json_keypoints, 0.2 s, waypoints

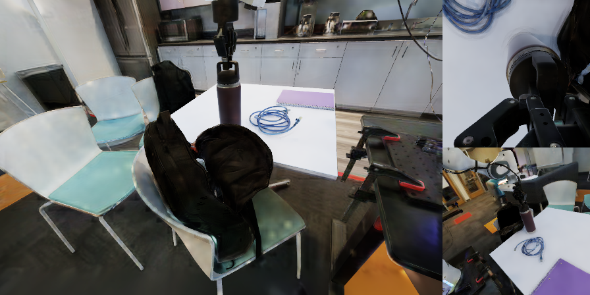R 654 -35 265, 0 1 -100, -6 100 1, 21. Camera 382 537 393, 40 -70 -59, -89 -44 -8
{"arm": {"points": [653.6, -35.9, 385.0, 655.0, -55.5, 264.9, 652.4, -14.9, 265.1]}}

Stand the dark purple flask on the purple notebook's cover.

{"arm": {"points": [652.1, -38.0, 423.9, 652.5, -47.7, 303.9, 651.9, -27.4, 304.0]}}
